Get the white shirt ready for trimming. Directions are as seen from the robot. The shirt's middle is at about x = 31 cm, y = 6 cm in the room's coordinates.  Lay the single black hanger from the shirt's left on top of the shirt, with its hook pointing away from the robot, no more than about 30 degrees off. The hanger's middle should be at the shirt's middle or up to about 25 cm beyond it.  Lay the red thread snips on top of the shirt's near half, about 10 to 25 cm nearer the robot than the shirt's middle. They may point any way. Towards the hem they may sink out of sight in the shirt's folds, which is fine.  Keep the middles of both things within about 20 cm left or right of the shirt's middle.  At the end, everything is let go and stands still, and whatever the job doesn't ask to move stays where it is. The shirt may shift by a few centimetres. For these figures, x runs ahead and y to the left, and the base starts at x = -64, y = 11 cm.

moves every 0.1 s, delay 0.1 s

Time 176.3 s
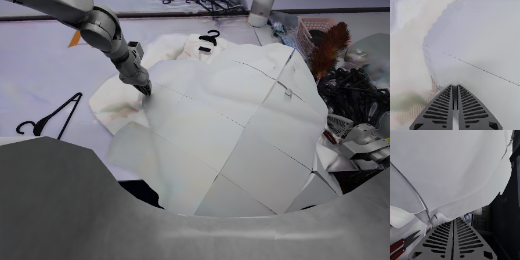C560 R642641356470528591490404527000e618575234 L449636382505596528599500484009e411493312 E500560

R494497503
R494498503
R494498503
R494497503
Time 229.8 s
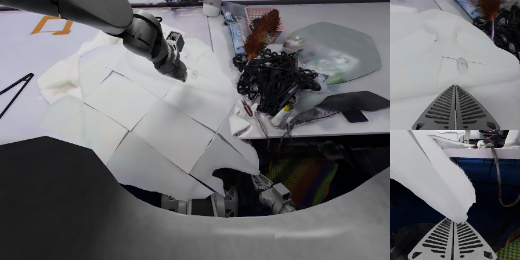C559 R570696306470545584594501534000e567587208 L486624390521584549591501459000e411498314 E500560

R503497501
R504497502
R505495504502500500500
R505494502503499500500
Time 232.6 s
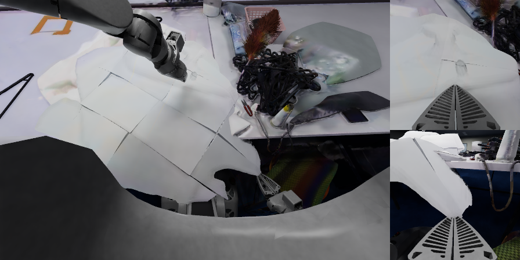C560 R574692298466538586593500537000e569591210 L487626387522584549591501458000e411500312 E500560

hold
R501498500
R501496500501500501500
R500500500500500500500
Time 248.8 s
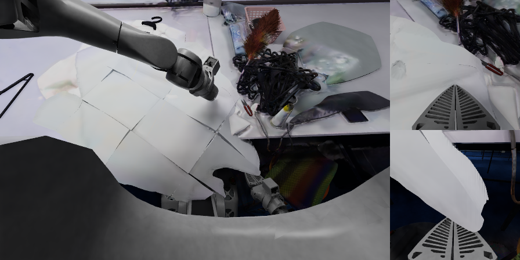C560 R565706308473549583595501530000e554594217 L520639374533581548582501443000e427514322 E500560

R502499497 L502502493
R503498496 L502502492
R502498497 L501502493
R502499497 L501502493
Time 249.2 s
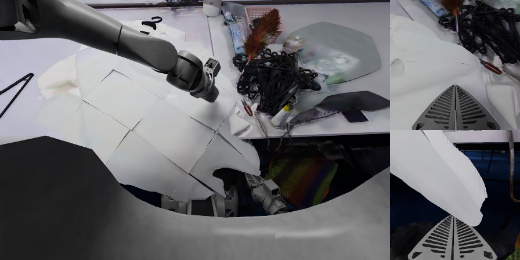C560 R565706306473549583595501530000e555593216 L521639372533581548582501443000e427515322 E500560

R502499497 L502502493
R503499496 L502502493
R501498497 L501502494
R501498497 L501502494e505496502
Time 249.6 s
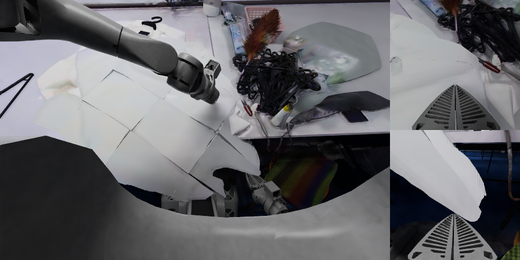C560 R566706304473549583595501530000e556593215 L521639370533581548582501443000e427515322 E500560

R502498497e507498495 L502502493e505496502
R503499496e508498494 L503501493
R501500496 L502502493
R501499496 L502502493
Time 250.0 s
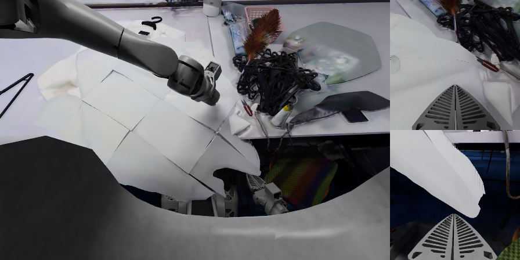C560 R566705303474549583595501530000e557593214 L522639369533581549582501443000e428515322 E500560

R501499496 L502502492
R501499496 L502502491
R501499497 L501502493
L501502496e505496502
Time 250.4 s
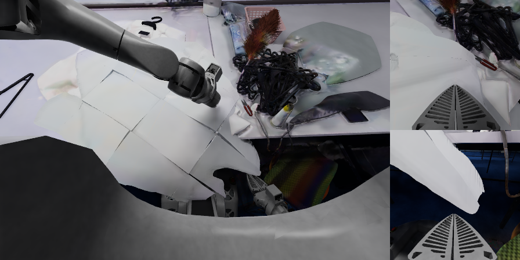C560 R567705301474549583595501530000e558592213 L522640367533581548582501443000e429515322 E500560

L501501498e505496502
L501500498
L501500498
L501501498
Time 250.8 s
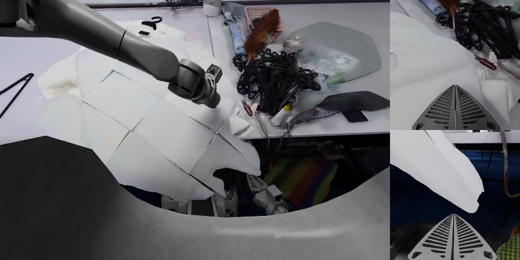C560 R567705301474548583595500530000e559592213 L522640366533581548582501443000e430514323 E500560

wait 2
L500500499
L500501499
L500502500
L500503500
L500504500
L500505500
L500505500
L499504500
L499503497
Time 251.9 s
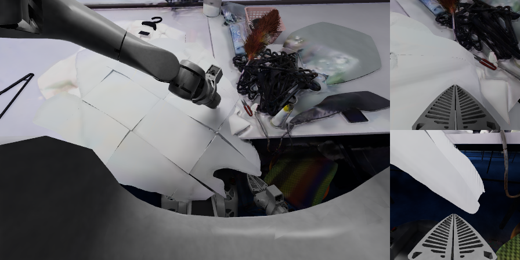C560 R567705301474548584595500530000e559592213 L523641367533581549582501443000e430515323 E500560

L499503495
L499504493
L499505492
L498505492e504498502
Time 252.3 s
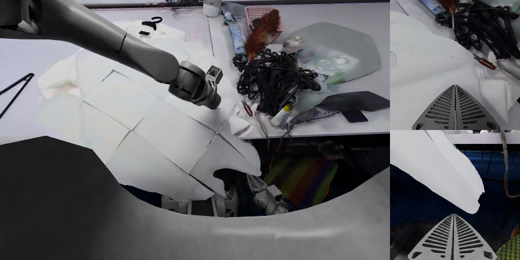C560 R567705301474548584595500530000e559592213 L523641365533581549582501443000e430515323 E500560

L498506492e505497502
L498505491
L498505489
L497506489
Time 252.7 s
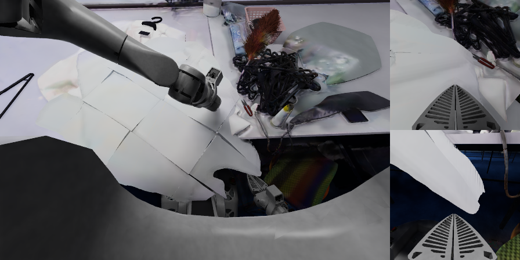C560 R567705301474548584595500530000e559592213 L523641364533580549582501443000e431514323 E500560

L497506491
L497506492
L497506492e505497502
L497506493e506496502
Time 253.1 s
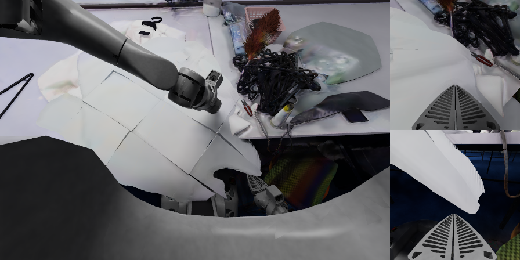C560 R567705301474548584595500530000e559592213 L523641362533580549582501443000e431515323 E500560

L498505493
L497505491
L497506489
L497506490
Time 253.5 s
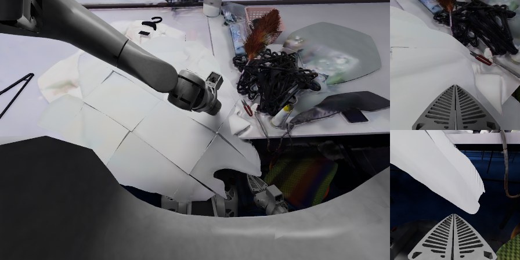C560 R567705301474548584595500530000e559592213 L523642360534581549582501443000e433514323 E500560

L497505494e506496502
L497505496e506495502
L498504497
L497504497
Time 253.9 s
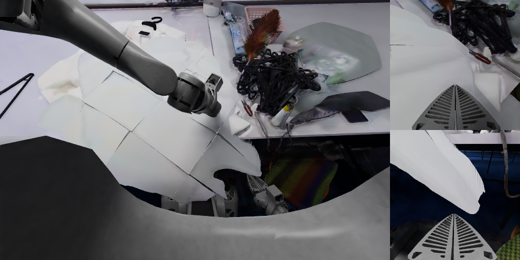C560 R567705301474548584595500530000e559592213 L523642359533580549582501443000e434513323 E500560

L497504497
L500500500500500500500
hold
L499500500
L499499500
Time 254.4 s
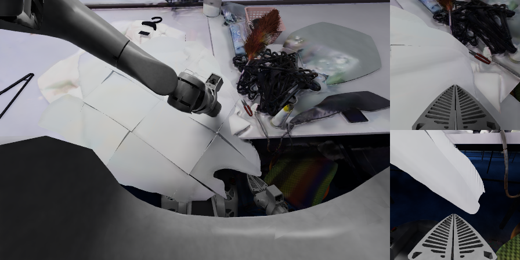C560 R567705301474548584595500530000e559592213 L523642359534580549582501443000e434513323 E500560

hold
hold
hold
hold
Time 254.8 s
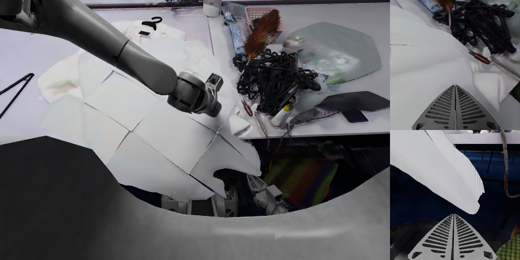C560 R567705301474548584595500530000e559592213 L523642358534580549582500443000e434512323 E500560

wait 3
R501499491 L499497500
R502499482499501499500 L499493500
R506498464498504499500 L500485501
R508496450497506499500 L501477503
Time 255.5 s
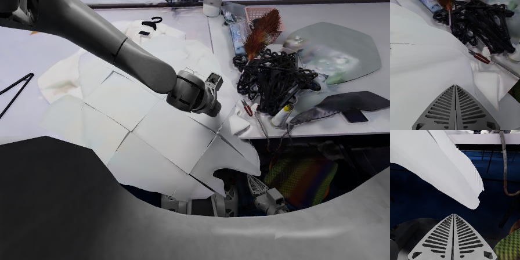C560 R567705296475549583596500529000e558591210 L522640358533581548582500443000e433510323 E500560

R506496448497505499500 L502476504500500500500e501476498
R505497454497504499500 L501479504e503477498
R505498469498503499500 L503483504
R503499480 L504488503
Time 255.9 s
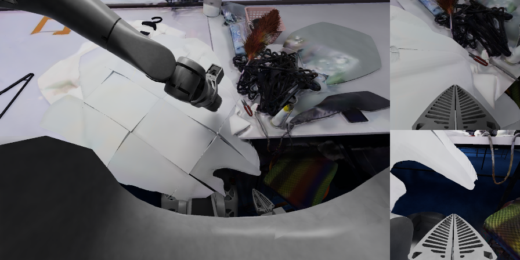C560 R569703277480552583597499523000e555587202 L522632358532582548582501443000e433503322 E500560

R503499491 L503494502
R502500496e495499500 L503496503
Re494500501 L503497503
L503498502
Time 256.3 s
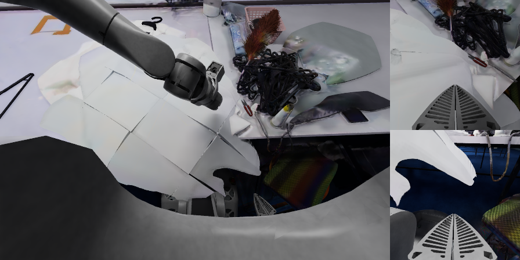C560 R570703275481553583597499522000e555587201 L522631358532582548582501443000e433502322 E500560

L503498502
L503498502
L502498502
L502499502
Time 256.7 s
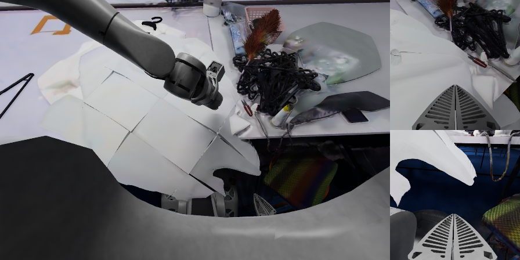C560 R570703275481553583597499523000e555587201 L522631358533581548582500443000e433502322 E500560

L502499501
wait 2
Re494500502
Re494500502
R498500501
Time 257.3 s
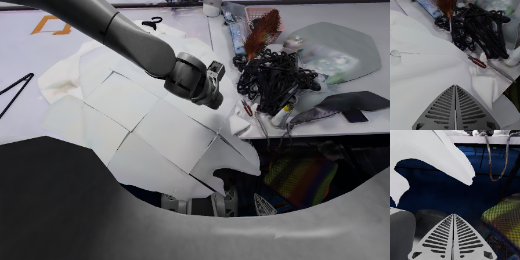C560 R571703274482553583598499522000e555587202 L522631358533581548582500443000e433502322 E500560

R498500501
hold
hold
hold
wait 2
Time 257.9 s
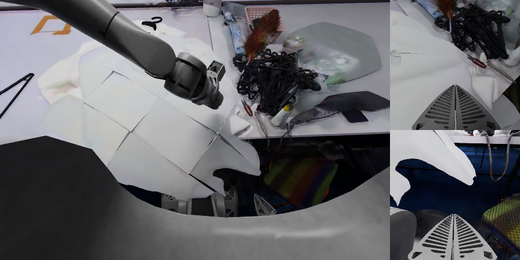C560 R570703274481553583597499522000e555587202 L522631358533581548582500443000e433502322 E500560

R501504499e508500499
R501509495499501500500e522498495
R507514491
R506518487496501499500
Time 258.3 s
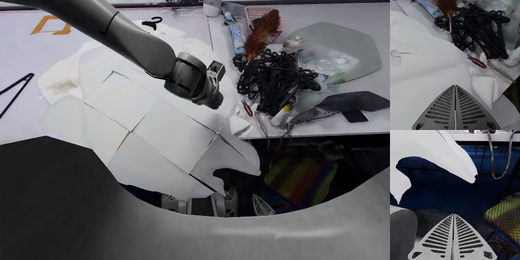C560 R569705273481553583598500522000e559587201 L522631358533581548582500443000e433502322 E500560

R506511492
R506503499
R502501503
R500501503
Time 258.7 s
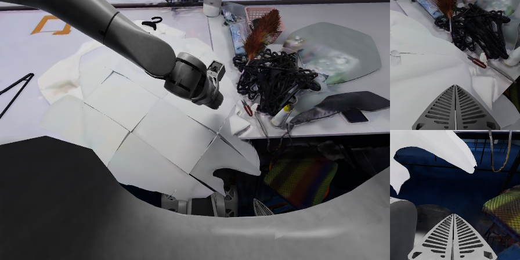C560 R570709270482556581598500521000e567586200 L522631358533581548582500443000e433502322 E500560

R500500504
R500500504
R500500503
hold
